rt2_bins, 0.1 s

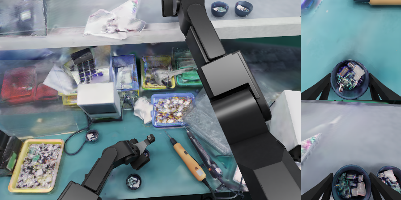R 774 -113 497, 82 6 -57, 8 -100 1, 61. L 416 28 38, 21 -36 -91, -86 -50 0, 61. Camera 111 13 940, 54 -4 -84, -7 -100 0

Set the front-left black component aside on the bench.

0 129 128 125 128 129 128 134 128 128 128 128 128 128 136
